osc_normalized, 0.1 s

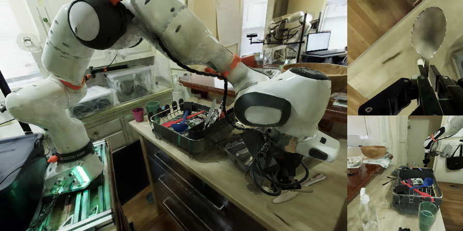R 559 -414 77, 3 7 -100, 40 92 7, 9. Camera 179 -651 515, 30 85 -43, 92 -38 -10

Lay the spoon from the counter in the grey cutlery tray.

[0.000, 0.000, 0.000, 0.000, 0.000, 0.000, 1.00]
